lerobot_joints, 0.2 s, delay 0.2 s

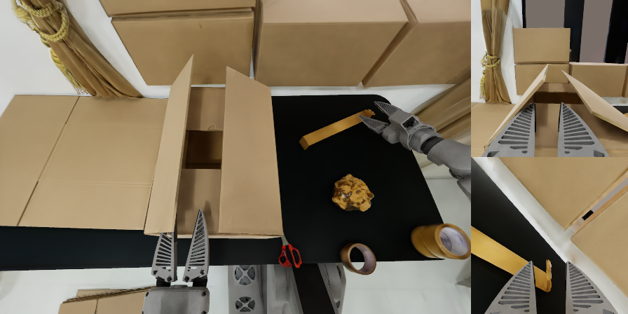R joints -43 -29 -26 -57 -9 -6 16, 791 -280 76, 85 19 -49, 48 -65 59, 59. L joints 139 1 -22 -147 -20 -4 -12, 367 335 299, 99 1 -11, 1 -100 1, 45. Camera 321 238 698, 40 0 -91, 0 -100 0
{"right_j1.pos": -42.6, "right_j2.pos": -28.7, "right_j3.pos": -26.1, "right_j4.pos": -56.8, "right_j5.pos": -9.4, "right_j6.pos": -5.8, "right_j7.pos": 16.3, "right_grip.pos": 49, "left_j1.pos": 139.5, "left_j2.pos": 0.5, "left_j3.pos": -21.7, "left_j4.pos": -146.9, "left_j5.pos": -19.9, "left_j6.pos": -4.3, "left_j7.pos": -11.7, "left_grip.pos": 37}

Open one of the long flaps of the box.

{"right_j1.pos": -51.9, "right_j2.pos": -34.5, "right_j3.pos": -21.6, "right_j4.pos": -74.3, "right_j5.pos": -7.3, "right_j6.pos": -13.9, "right_j7.pos": 17.9, "right_grip.pos": 50, "left_j1.pos": 138.3, "left_j2.pos": 2.3, "left_j3.pos": -31.6, "left_j4.pos": -146.3, "left_j5.pos": -29.2, "left_j6.pos": -3.7, "left_j7.pos": -15.6, "left_grip.pos": 75}
